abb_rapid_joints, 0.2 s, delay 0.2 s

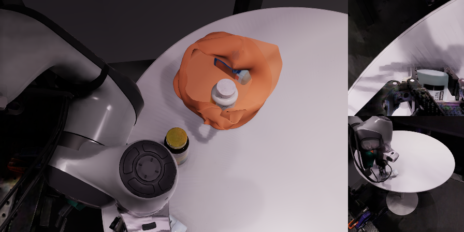R joints 7 17 -4 -147 15 153 14, 407 17 15, -14 6 -99, 41 91 0, 43. Camera 505 -135 801, -5 41 -91, 99 13 0
MoveAbsJ [6.9,16.7,-4.0,-146.6,14.9,152.7,13.7], vmax, fine, tool0;
g_MoveTo 43.0;

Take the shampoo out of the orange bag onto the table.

MoveAbsJ [6.9,16.7,-3.9,-146.8,14.9,152.9,13.7], vmax, fine, tool0;
g_MoveTo 9.0;
